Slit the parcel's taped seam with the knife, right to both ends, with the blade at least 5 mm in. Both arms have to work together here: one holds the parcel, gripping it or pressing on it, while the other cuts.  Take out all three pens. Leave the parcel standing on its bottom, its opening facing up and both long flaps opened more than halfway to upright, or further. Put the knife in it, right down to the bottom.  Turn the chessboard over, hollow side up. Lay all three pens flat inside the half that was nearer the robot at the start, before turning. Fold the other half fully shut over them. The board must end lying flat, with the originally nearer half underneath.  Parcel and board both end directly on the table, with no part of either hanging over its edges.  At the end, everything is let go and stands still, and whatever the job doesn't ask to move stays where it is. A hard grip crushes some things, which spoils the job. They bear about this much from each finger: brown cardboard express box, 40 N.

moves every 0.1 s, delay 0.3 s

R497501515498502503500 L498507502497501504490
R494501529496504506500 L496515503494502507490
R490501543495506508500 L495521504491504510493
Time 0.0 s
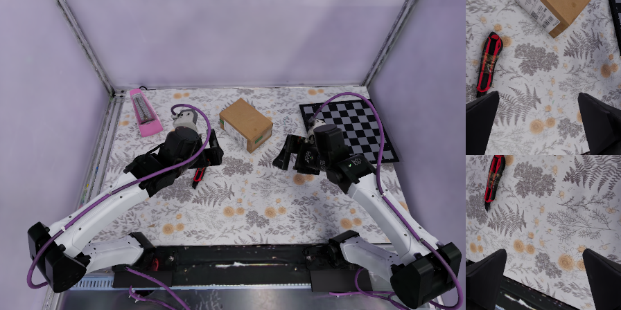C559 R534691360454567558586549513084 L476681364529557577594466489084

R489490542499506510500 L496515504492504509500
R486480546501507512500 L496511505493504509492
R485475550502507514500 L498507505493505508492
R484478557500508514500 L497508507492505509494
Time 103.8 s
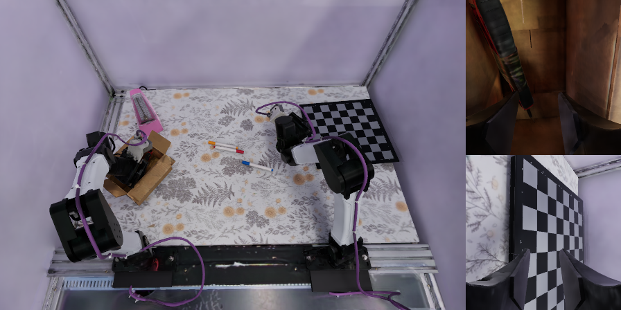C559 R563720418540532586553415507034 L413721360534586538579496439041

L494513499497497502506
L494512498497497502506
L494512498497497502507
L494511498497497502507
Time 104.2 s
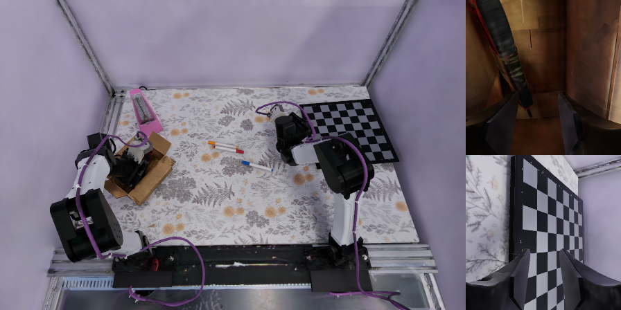C559 R563720418540532586553415507034 L413721360534586539579496439041

L495507499498497501487
L497504499498498501487
L498503499499499501489
L500503497
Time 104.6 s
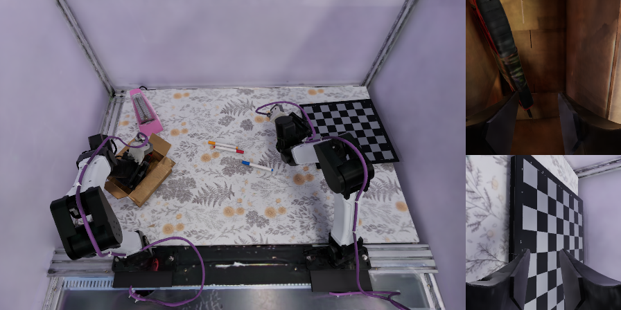C559 R563720418540532586553415507034 L413724360533586538580496441041

L500501497
L501500497
hold
hold
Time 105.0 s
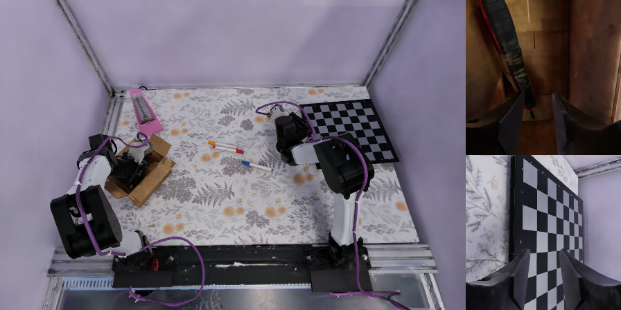C559 R563720418540532586553415507034 L412724361531587538581497441029

hold
L502492495497500499492
L504485491496500498492
L504476491496500498488
L502465495498500499494
L501453499
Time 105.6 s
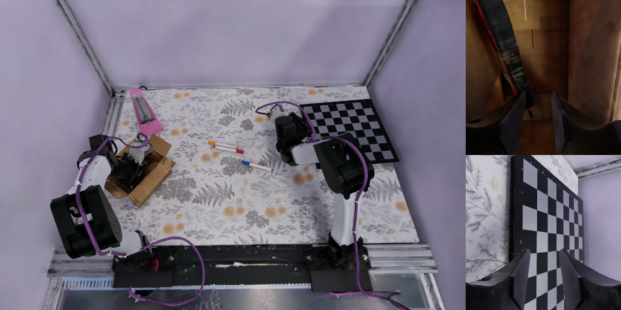C559 R563720418540532586553415507034 L413725358532588535581494442022

L501446498
L499442503503500501500
L498441507505501502500
L499458505504501501500
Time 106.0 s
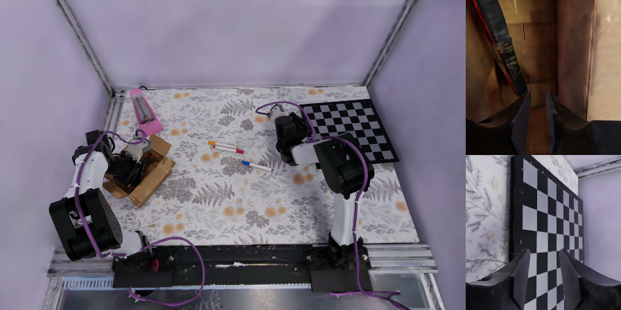C559 R563720418540532586553415507034 L413717358533588533581492442016

L500474501
L502488497
L501491498
L500490502
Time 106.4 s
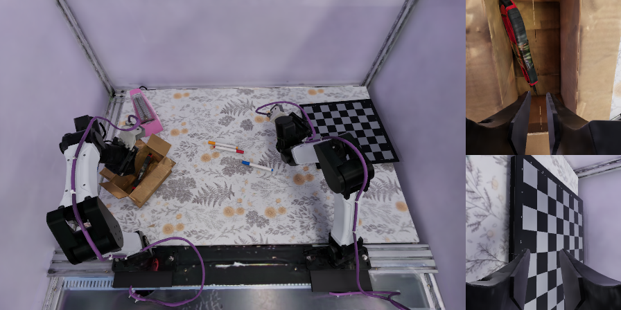C559 R563720418540532586553415507034 L412703360531588537581495442016

L500490503503501501500
L500490504503500501500
L500492503503500501500
L500494502
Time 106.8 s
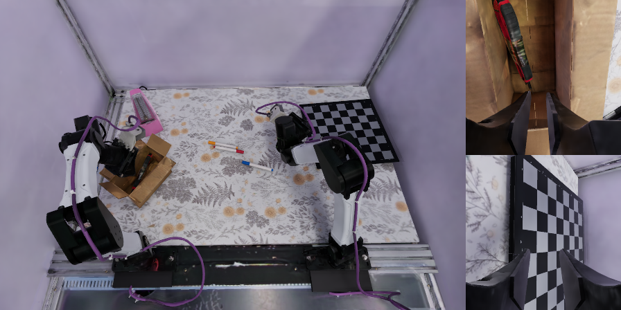C559 R563720418540532586553415507034 L412703359532588535581494442016

L500497501
hold
hold
hold
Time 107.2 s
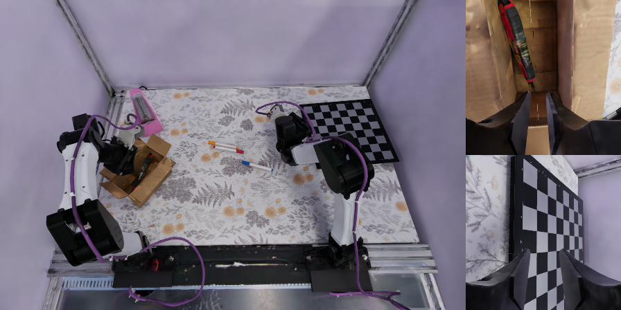C559 R563720418540532586553415507034 L412701360531587537581496442016

hold
R510499502500499500500 L508488497499503499500
R519498504501497500500 L515476494498506498500
R527497505501496500500 L522464491497508498500
R522494506501496500500 L520474491496507498500
R522489506502496500500 L525479494496508498500
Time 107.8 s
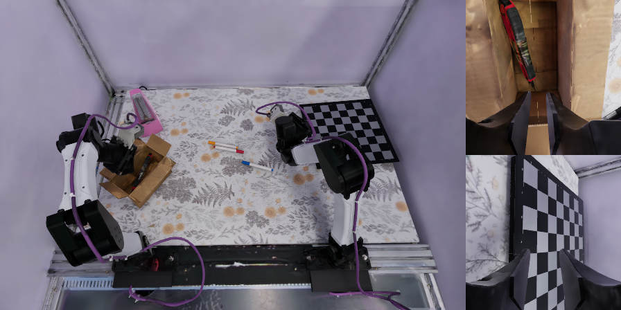C559 R564721418540532586553416507034 L412699360531587537581496441016

R521486506503496500500 L528481498497509498500
R528486505504496499500 L533475504500512499500
R536488503503499499500 L538480509500512499506
R538490502502500499500 L541489510499511498506
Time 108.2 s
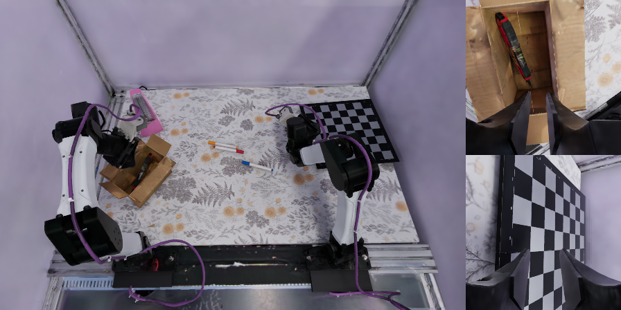C559 R573723419538534586553416510034 L419687360534587536575497434016

R537490501502501499500 L544497511497511498505
R524488502 L530501508497507499500
R512488502503499499500 L530503510498506500507
R501488504502497499500 L532505510498507500507
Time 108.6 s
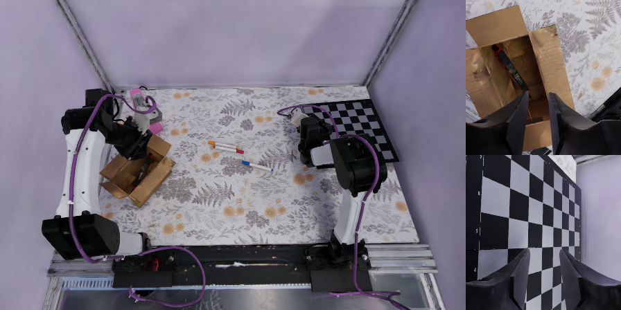C559 R584723418540534585553416508034 L430680363539585534565501424021

R498489504502497499500 L541506514499510500505
R498489504502498499500 L533505515499507500500
R498489503502498499500 L531507516500506501506
R499490503 L533507516500507501506
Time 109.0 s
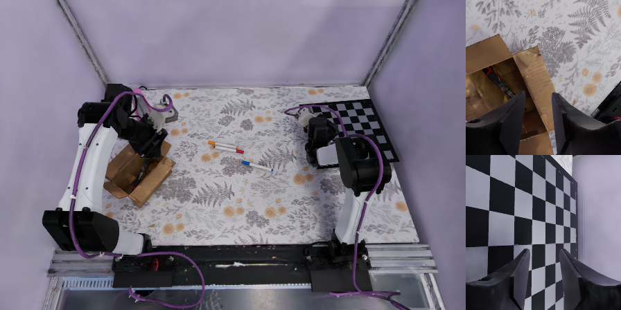C559 R589723418541534584553416508034 L442679364544585527555499416028

R499492502 L542508516501510501500
R499496501 L534508515501508501500
R500500501 L533510515501507500500
L534511516501508500500
